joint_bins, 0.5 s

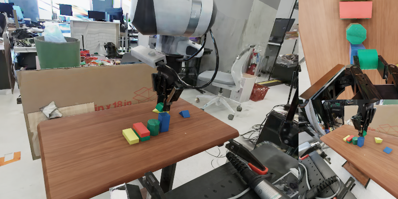R joints 22 29 -23 -125 23 151 72, 562 -20 87, 2 1 -100, 100 -1 2, 30. Camera 121 301 339, 78 -47 -40, -49 -87 8

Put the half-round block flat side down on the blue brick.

128 128 128 129 125 127 131 1
